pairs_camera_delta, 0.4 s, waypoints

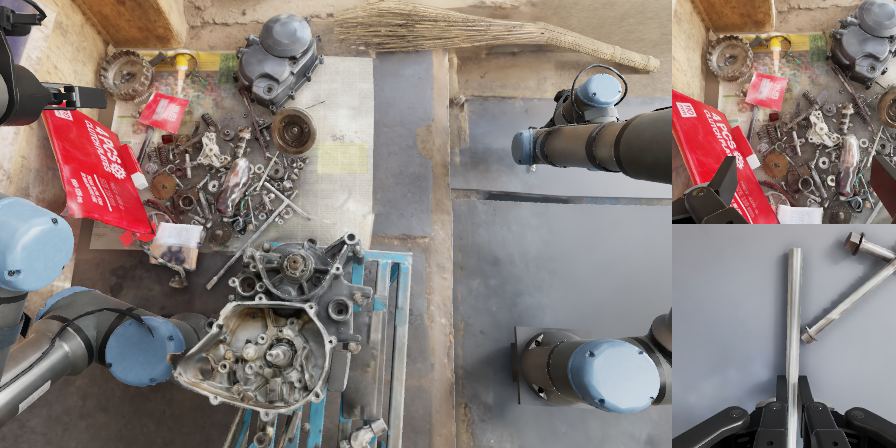R 569 -204 1201, 3 25 97, 92 37 -13, 8. L -391 -188 642, 3 -24 97, 100 3 -3, 87. Camera 989, -3 -25 -97

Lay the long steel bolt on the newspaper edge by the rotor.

R: position x=-1 y=-6 z=-24 rotation rx=-0.1 ry=+0.1 rz=+0.1 grip=-8
